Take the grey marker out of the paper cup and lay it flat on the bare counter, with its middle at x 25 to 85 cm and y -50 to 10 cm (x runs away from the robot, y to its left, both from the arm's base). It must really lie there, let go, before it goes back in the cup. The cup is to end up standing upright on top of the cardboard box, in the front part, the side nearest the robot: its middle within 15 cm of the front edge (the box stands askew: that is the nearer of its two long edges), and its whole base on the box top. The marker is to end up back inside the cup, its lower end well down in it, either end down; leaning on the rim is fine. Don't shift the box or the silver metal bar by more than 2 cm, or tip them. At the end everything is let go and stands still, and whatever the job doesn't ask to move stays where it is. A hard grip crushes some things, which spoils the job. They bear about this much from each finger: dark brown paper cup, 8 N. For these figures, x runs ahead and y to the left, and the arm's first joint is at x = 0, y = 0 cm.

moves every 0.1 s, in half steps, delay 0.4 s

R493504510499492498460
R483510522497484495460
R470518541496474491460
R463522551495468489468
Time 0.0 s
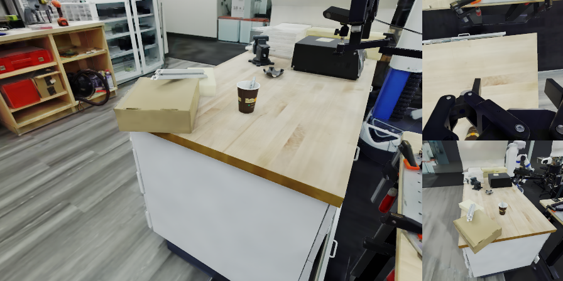C534 R584533394510599488437497422088e667438326

R457522557495464489478
R459520559495462489487
R457520560495460486500
R459522559497460485500
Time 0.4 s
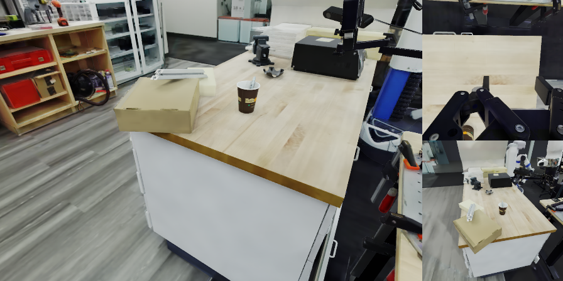C534 R581536399516598488449498414062e658436333

R457522560500462486500
R460522561500462486500
R459520559500460486500
R457522560500460486500
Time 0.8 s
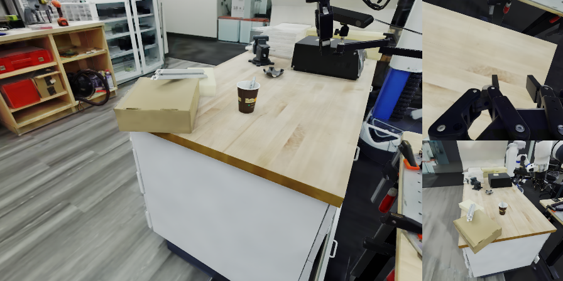C534 R572541411528596491476498403044e641435345

R457522560502460486500
R457522560505462487500
R457522560505462487500
R457522560505460487500
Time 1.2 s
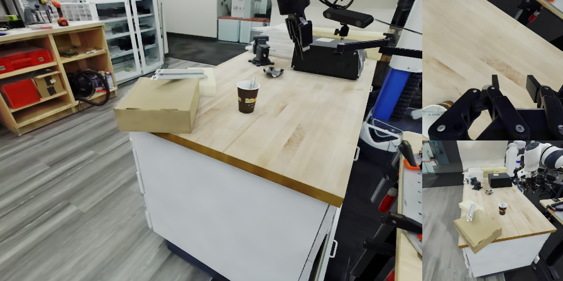C534 R563546423539592500506498400044e625439355

R458522562506460488500
R457522560507460490500
R457524560509460489500
R455524561509460489500
